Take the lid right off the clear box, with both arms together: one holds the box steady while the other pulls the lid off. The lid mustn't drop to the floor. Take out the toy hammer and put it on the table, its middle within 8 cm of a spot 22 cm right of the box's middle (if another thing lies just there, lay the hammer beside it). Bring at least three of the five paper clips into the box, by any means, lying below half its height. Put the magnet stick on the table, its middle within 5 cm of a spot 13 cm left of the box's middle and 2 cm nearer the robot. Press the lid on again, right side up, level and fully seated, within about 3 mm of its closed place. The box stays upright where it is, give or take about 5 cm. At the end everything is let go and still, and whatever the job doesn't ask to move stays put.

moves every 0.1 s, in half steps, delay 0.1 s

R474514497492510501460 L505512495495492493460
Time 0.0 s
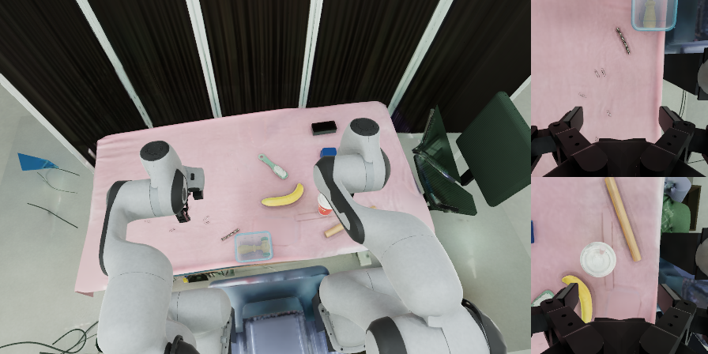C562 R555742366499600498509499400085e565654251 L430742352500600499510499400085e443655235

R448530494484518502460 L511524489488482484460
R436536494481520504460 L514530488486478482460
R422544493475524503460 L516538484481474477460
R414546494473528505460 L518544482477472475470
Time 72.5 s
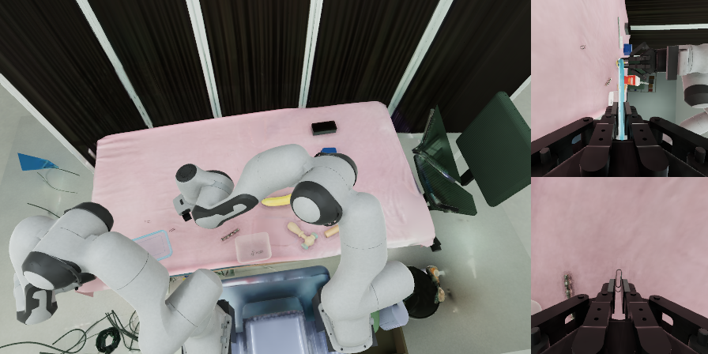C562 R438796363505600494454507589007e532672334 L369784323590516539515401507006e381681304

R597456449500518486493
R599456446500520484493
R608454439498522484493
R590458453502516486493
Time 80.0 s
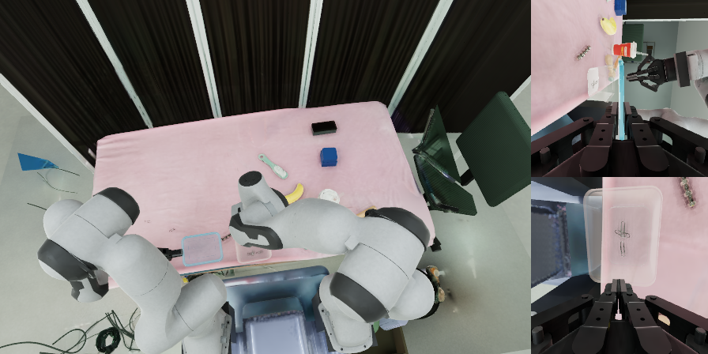C562 R493784338508597477487524596001e548648282 L420782325598513517513401504006e402664305

R538480486 L592498509503500506494
R522484485 L595500514503498506494
R514488482 L601502516503498506494
R512490481 L587502513503498506494
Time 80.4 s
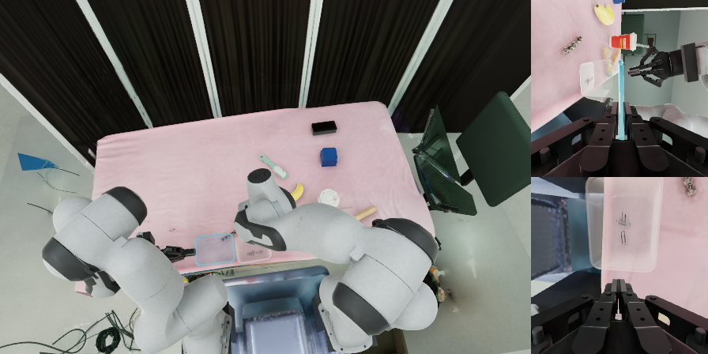C562 R497782339508597477486524596001e549648278 L431782326598514514513401503006e407661304

R514492482 L581504512503496506494
R514492488 L569506510503494506494
R509494493 L563506510502492504494
R504496497 L555506509502492504494
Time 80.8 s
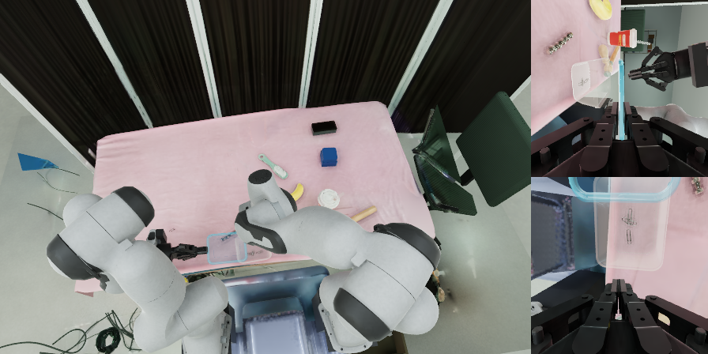C562 R498782337508597476485525596001e549648276 L441782327598514512514401503006e411659304

L549506508502492504494
L543506507503494506494
L540506505503494506494
L538506505503494506494
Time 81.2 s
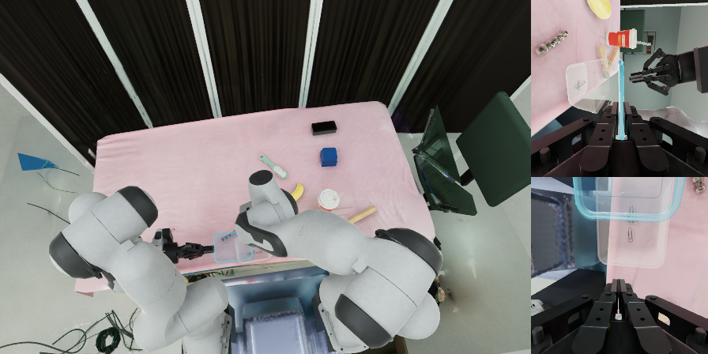C562 R498781337509597477485524596001e549649274 L445782328598514513513401503006e412659304

L536506504503494506494
L536506504503494506494
L532506502503494504494
L526506501503494504494
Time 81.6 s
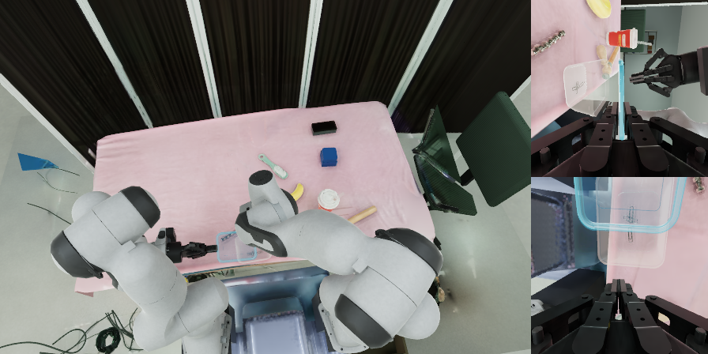C562 R498781337509597477485524596001e549649274 L448782329598514513513401503006e413659304

L520506500503494504494
L516506500503494506494
L516506500503494506494
L516504500502494504494
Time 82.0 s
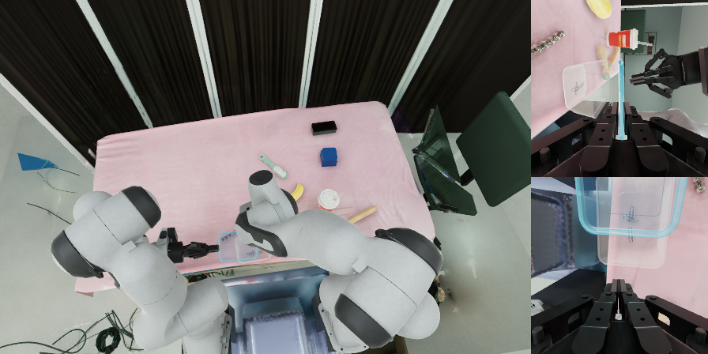C562 R499781337509597477485524596001e549649274 L449783329598515514515401503006e414658304

L512500499
L506498501
R498500504 L500500500
R498498504
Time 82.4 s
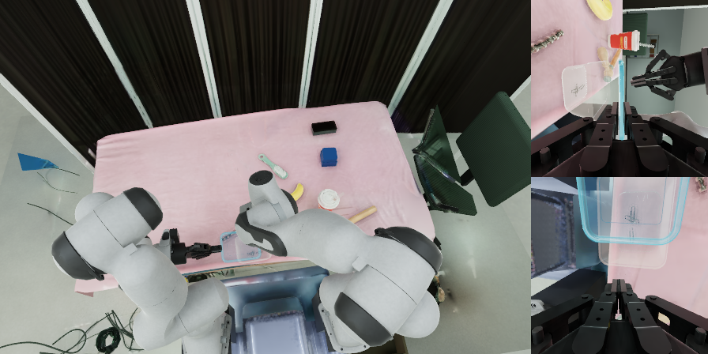C562 R499782336509597476485525596001e549649274 L451783329597516516516401502006e415657303

R498498504 L496500502
R500498504 L496502502
L496502500
hold
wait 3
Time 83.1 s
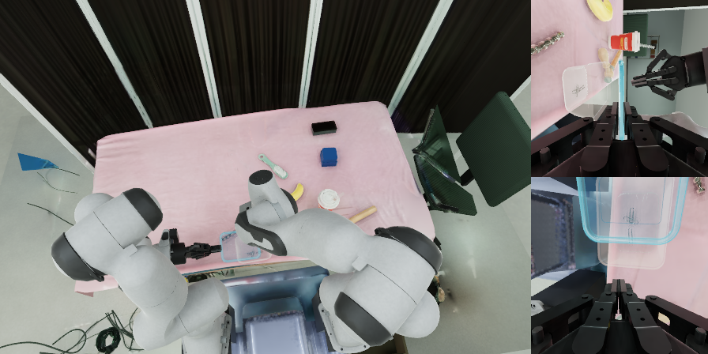C562 R498781337508597476485525596001e549649274 L451783329597516516516401502006e416657303

hold
L524504503500502500494
L548506506
L568510506502502502494
L580514504
L563524500
L539530497
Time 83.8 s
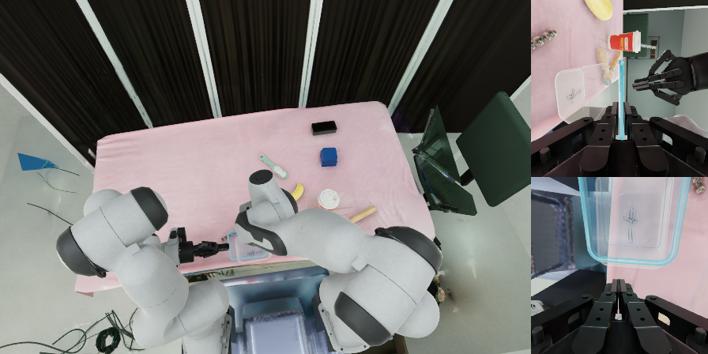C562 R498781337508597476485525596001e549649274 L460785331597516516516401502006e418657305

L517534496
L504536497
R488516499 L502538498
R476530495 L502538502
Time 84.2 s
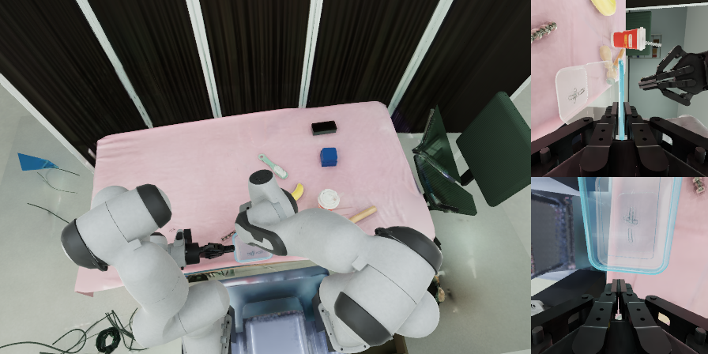C562 R498781337508597476485525596001e549648276 L462788330597517516517402502006e418659308

R466544494 L502540504500502504494
R463548493 L499540506499502506494
R466542496 L500536504501502508494
R474538499 L500540504501502510494
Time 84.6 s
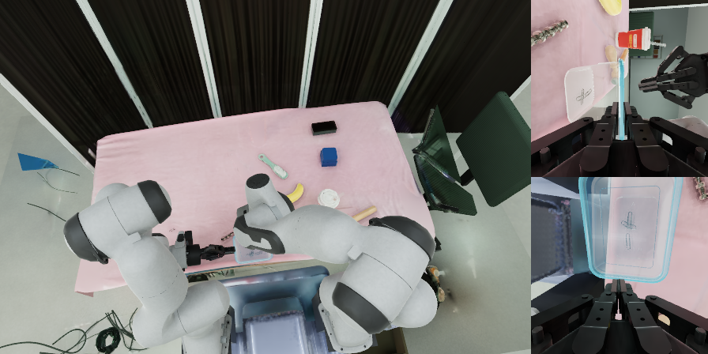C562 R494787336508597476484525596001e548648281 L462792330597518516518402502006e417661312

R480534502 L500544504499502512494
R484530502 L500546504499502512494
R488524501 L500540502499502510494
R490522501 L500534502499502508493
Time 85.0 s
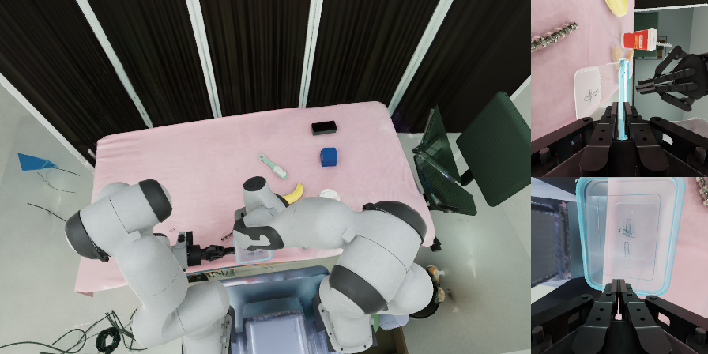C562 R493791335508597476485525595001e547648288 L462794330596521517521402503007e417662313

R492520501 L500530502499504508493
R494522503 L500526502499504506493
R494522501 L500526502499504506493
R494518501 L500524502499504506493
